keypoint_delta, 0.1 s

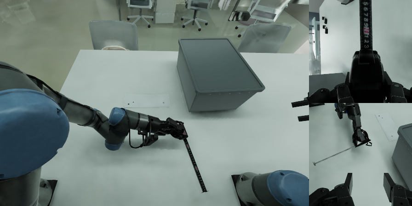R 465 337 214, -69 70 15, 22 1 97, 47. L 132 613 261, 89 46 0, -45 89 -9, 45. Camera 721, 3 82 57, 100 -4 0

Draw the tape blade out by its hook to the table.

R500500500499500496501500504 L455484485532439545496467540
